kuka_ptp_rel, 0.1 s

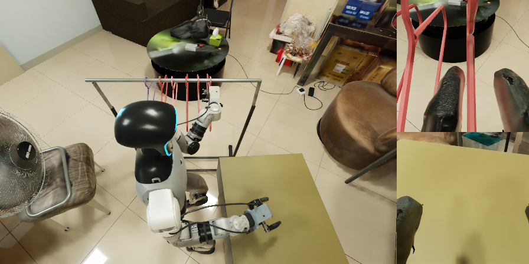R joints -5 -5 1 -2 8 23 10, 375 -132 821, 93 21 -29, 22 -98 -2, 79. L joints -25 9 39 -21 -6 56 56, 236 421 907, 11 94 -33, 99 -12 -2, 23. Camera 73 -269 1584, 8 58 -81, 99 -14 0

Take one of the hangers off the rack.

L: PTP_REL {A1 1.06, A2 -0.30, A3 0.11, A4 0.91, A5 -0.06, A6 -1.91, A7 -0.43}
L: GRIP(22.5)
